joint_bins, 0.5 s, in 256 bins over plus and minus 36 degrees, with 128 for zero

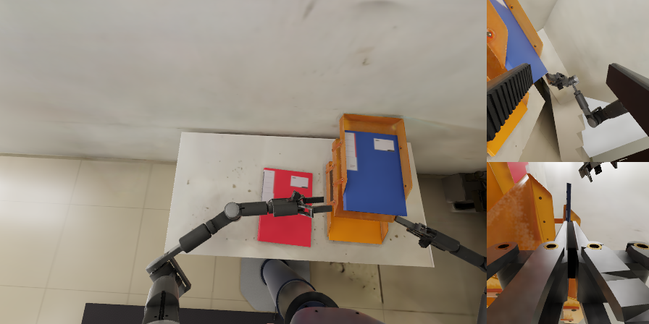R joints -122 59 128 -101 -47 -89 -1, 335 -375 197, 45 89 1, 0 -1 100, 0. L joints -97 -73 144 -100 68 -30 -146, 372 -59 310, 10 -99 5, -47 0 88, 73. Camera 265 226 1119, 29 2 -96, 4 -100 0

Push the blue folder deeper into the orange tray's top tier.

141 125 121 136 124 130 130 0 128 128 128 128 128 128 128 254
